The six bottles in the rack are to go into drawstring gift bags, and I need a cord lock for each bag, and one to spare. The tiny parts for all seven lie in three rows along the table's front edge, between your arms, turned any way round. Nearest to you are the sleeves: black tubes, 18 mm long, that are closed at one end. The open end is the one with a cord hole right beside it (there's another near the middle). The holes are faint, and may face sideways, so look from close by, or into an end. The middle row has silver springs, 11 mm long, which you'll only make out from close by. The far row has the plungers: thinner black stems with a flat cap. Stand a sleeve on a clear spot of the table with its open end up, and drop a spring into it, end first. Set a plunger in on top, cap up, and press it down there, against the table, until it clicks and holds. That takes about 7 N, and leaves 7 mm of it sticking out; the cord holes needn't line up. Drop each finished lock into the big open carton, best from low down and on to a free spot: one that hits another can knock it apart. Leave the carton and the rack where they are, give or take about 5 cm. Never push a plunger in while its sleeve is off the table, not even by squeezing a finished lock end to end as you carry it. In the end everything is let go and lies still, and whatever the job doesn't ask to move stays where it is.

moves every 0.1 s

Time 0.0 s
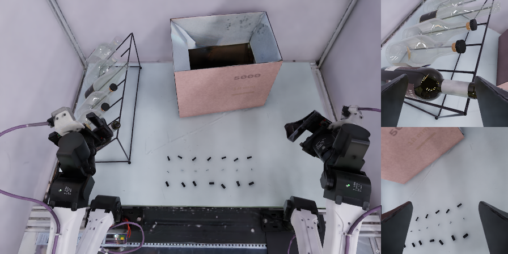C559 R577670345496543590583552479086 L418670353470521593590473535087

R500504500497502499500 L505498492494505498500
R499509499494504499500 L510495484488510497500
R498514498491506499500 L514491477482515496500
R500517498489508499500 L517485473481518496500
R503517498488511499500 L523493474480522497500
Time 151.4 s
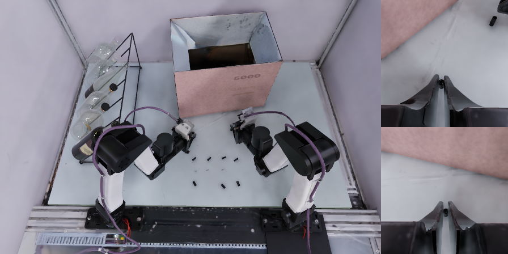C559 R537724386456521587589501545007 L499729378563521574576500435007

R488489494487480491500 L488476490496495503500
R485501488483476488500 L480478483494493504500
R482509481481474486500 L472486475492492506500
R481511478481473485500 L465497469489491508500
R481510475482473484500 L463505467486490509500
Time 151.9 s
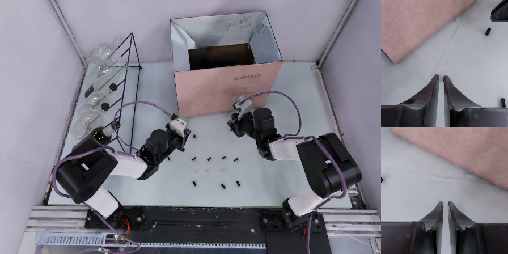C559 R532721385440539570576500565007 L493715372558523578580502440007

R481507474484473484500 L462508467485490509500
R481504472486473484513 L462509466484490508513
R481503471487474484513 L460512465484489509513
R478503469488473484509 L460514464483489509509
R476504468489472483500 L460515464483489509500
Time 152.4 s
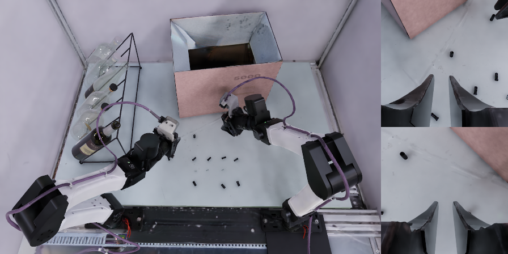C559 R525719379433559546556499583020 L482708362550534580585501447020

R477508467489473482500 L460513466483489509500
R479512466488473481500 L462509467484488509500
R480513465489474481500 L464502469485488508500
R481511466490474481500 L465497470486488507500
R482511467492474480500 L463496470486488506500
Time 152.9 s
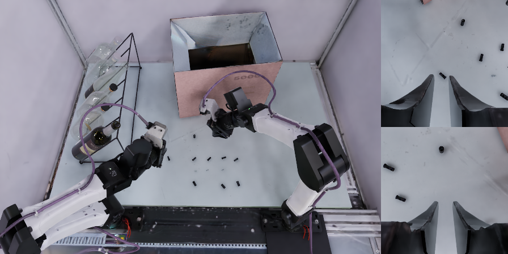C559 R515720371437575520528499596020 L470705350539548578589501455020

R483511468494475479500 L462497470486488506500
R485511469495475478500 L462497470486488506500
R487512470496476478500 L462496471486488506500
R489511472498476478500 L461494472486487506500
R490512473499476478500 L460494474485487507500
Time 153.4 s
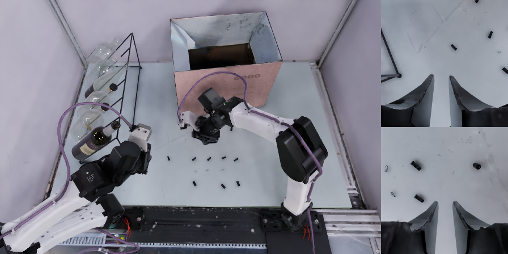C559 R507722364450587502502499600020 L459700341531558575593499463020

R491512474500476478500 L458493477485488506500
R492511476501476478500 L456493479485488506500
R494512477502476478500 L455493482485489505500
R495511478503477478500 L459492482484492504500
R500509484502483483500 L474496485488497503500
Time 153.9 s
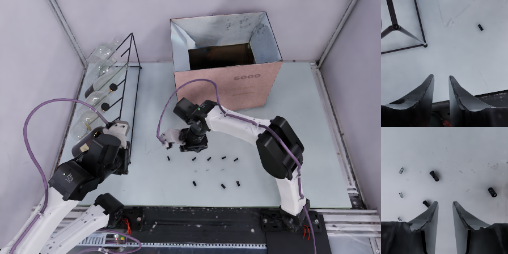C559 R499726356473596494471498596020 L441694334513571569598499482020

R501509485503483483500 L480497486488501503500
R503508487504483483500 L486499488489504503500
R501506490504485486500 L488498492491502502500
R499509488505482485500 L489496495492501501500
R500510488505481484500 L493497495492503501500
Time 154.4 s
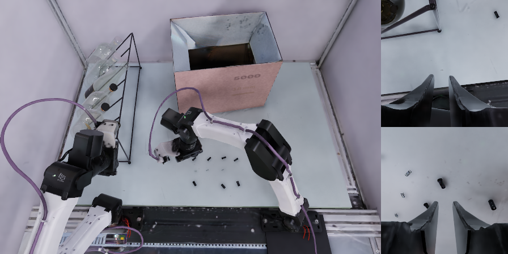C559 R497728352487599497455497589020 L434692331509577563599501484020

R501508492504484486500 L495497497493502500500
R501509492505485486500 L496498499494502500500
R504508494505486487500 L498499499495502500500
R503507495505486488500 L498498499495501499500
R503506495504488490500 L499498500497501499500
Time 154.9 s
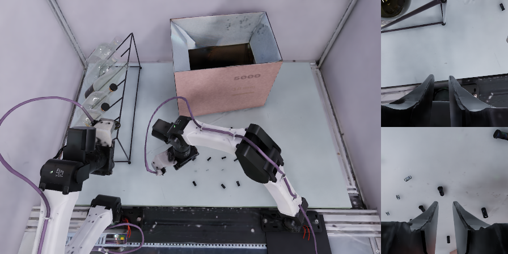C559 R494731351498600503441496580020 L431691330508581559599501485020

R503506495503489490500 L499497500497500499500
R504507496504489490500 L500498500496500499500
R505507495503490490500 L500497500496499499500
R505508495502491491500 L499498501496499499500
R506506495501493493500 L500499501497499499500
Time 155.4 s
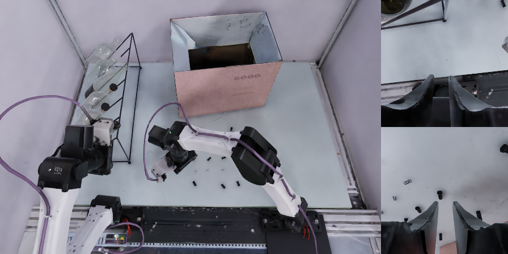C559 R494732350502600507433496575020 L431689329507582556599501485020

R506505496500495493500
R507505496499496494500 L501500502
R507505495499497494500 L501500503
R506505494499497494500 L501500503
R507505494499497494500 L501500503
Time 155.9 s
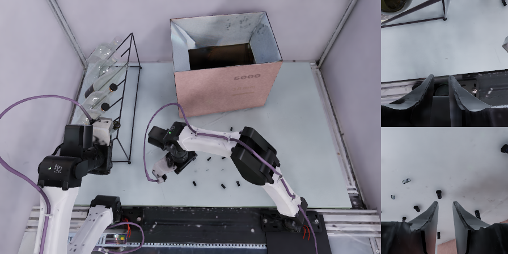C559 R494733350504600508432496573020 L431690329507583555599501485020

R506504495499498495500 L501500502
R505502496499498496500 L501499502
R504500498
R502499499
hold
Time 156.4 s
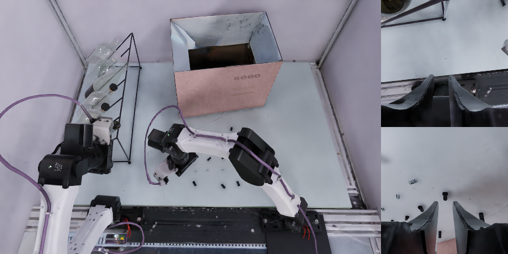C559 R495734349508599507430500572020 L431689329508583555599500485020

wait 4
R499503501
R499506501
R499509501
R499511500
R500513500
R501514500
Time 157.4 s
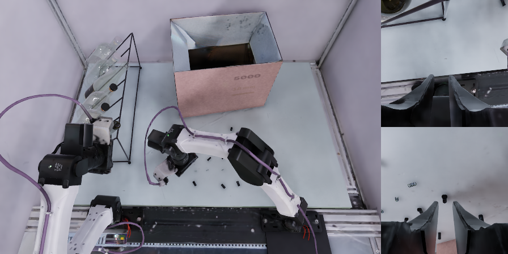C559 R495735349508599508430500572020 L431689329508583555599500485020

R502513499
R502511499
R502509499
R502507499
R503507499
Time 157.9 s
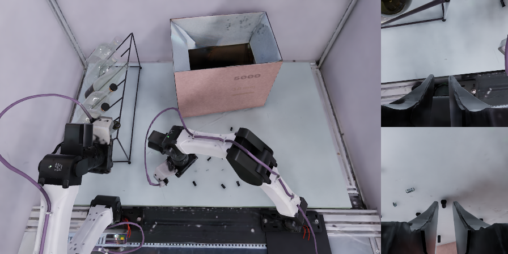C559 R495737349508599508430500572020 L431689329508583555599500485020

R503506499
R501503499
hold
hold
hold
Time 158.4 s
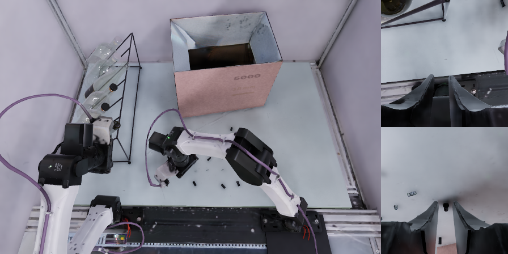C559 R496738349508599508430500572020 L431689329508583555599500485020

hold
R500500500500499500485
R501500500500499500485
R500500500500499500491
hold
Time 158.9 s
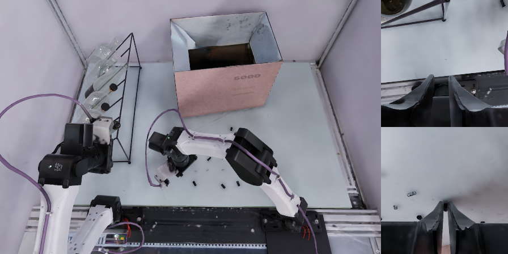C559 R496738349508599508430500571006 L431689329508583555599500485020

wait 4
R501491500498502502500
R501482500496503504500
R500476503492507509500
R498471504488511515500
R496467506485514521500
R494463509485515524500
